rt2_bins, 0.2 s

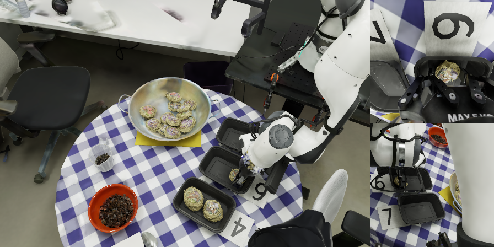R 548 -104 16, -3 -21 -98, 100 -6 -1, 58. Camera 1042 -60 958, -53 -28 -80, -47 88 0

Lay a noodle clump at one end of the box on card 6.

0 128 128 128 127 127 127 62
